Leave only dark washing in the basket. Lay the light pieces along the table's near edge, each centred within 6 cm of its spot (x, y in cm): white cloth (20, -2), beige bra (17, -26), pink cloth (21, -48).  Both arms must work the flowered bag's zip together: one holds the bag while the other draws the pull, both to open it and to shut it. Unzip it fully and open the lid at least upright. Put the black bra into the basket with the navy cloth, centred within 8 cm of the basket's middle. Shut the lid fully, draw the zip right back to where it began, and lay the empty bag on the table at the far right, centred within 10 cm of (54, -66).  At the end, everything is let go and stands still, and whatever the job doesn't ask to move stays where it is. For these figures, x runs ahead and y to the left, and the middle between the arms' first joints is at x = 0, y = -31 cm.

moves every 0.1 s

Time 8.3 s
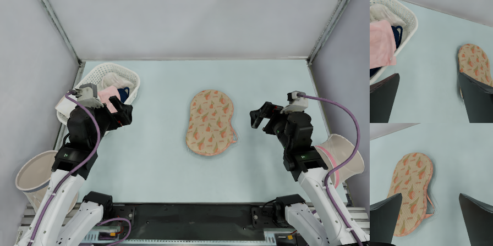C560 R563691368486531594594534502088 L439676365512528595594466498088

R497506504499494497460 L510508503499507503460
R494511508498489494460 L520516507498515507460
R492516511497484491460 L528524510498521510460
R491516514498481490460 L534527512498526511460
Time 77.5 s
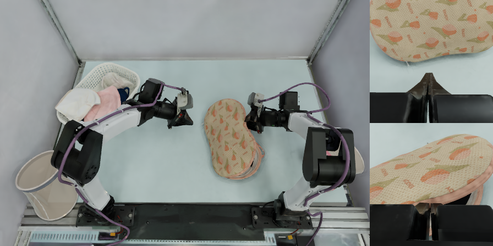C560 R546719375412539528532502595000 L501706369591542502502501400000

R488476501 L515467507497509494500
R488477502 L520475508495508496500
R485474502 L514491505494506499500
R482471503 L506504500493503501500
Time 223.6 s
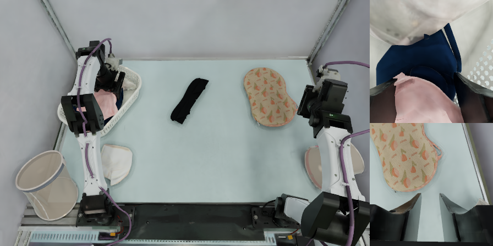C560 R600689374520560578597500475028 L412727416508598520596498474072

L499496501501500500488
L499496501501500500488
L499496501501500500494
L499496501501500500494
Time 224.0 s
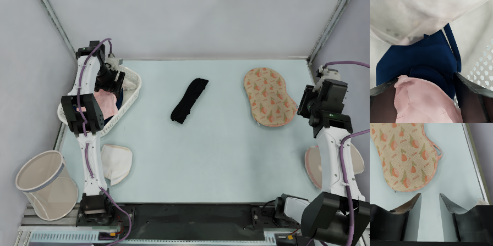C560 R600689374520560578597500475028 L412727416508598520596498474071

L500496501501500500494
L500496501501500500504
L500496501
L500497501
L500496501
L500497501
L500497501
L500497501
L500497501
L500497501
L500497501
L500497501
L500497501
L500497501
L500497501
L500497501
L500498501
hold
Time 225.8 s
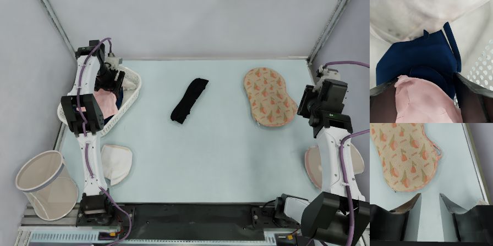C560 R600689374520560578597500475028 L412727417507598521596498474071

hold
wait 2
L500494500
L500488500500500499500
L500484500
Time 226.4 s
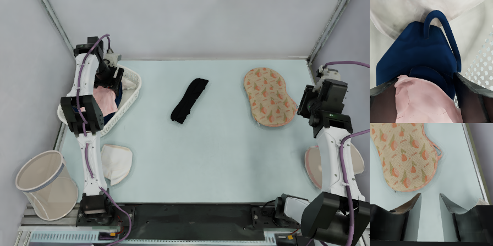C560 R600689374520560578597500475028 L412721418507597525596500473071

L501491496497500498500
L502505494494500498500
L503521492491500498500
L504536489487500498500
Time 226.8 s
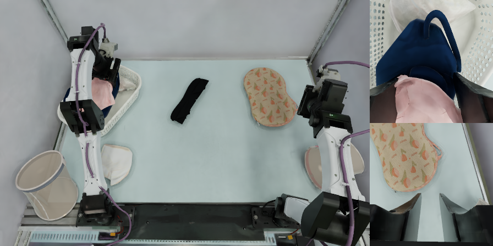C560 R600689374520560578597500475028 L412710420506595532596502474071

L504541488486500497500
L503537491489500498500
L502532494491500498500
L503527495492500498500
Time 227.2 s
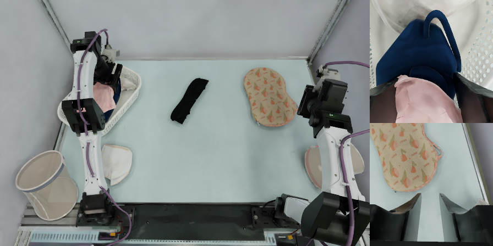C560 R600689374520560578597500475028 L412717417507597524596499473071

L502516499496500498500
L502509500
L501501499
L501496499
